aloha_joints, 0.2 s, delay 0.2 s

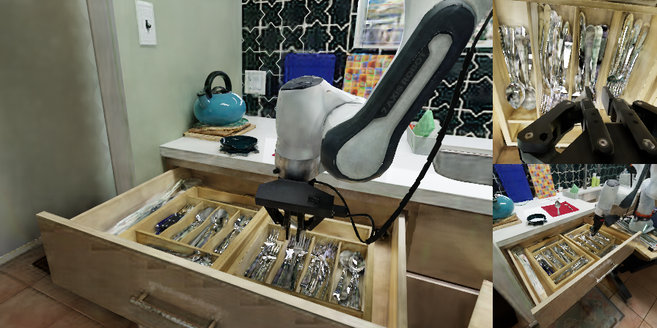R joints -24 7 30 -145 -30 153 96, 477 39 -79, 11 -16 -98, 90 44 2, 21. Camera 140 527 298, 66 -67 -34, -71 -71 0
[-0.422, 0.116, 0.525, -2.526, -0.522, 2.678, 1.670, 0.23]

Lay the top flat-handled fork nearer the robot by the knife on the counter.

[-0.387, 0.228, 0.471, -2.502, -0.687, 2.722, 1.808, 0.24]
